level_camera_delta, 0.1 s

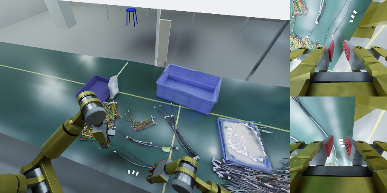R 18 840 209, -39 91 13, -50 -9 -86, 28. L -200 699 319, 0 100 0, 11 0 -99, 24. Base. Camera 928, 0 73 69, 100 1 0

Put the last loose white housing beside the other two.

done
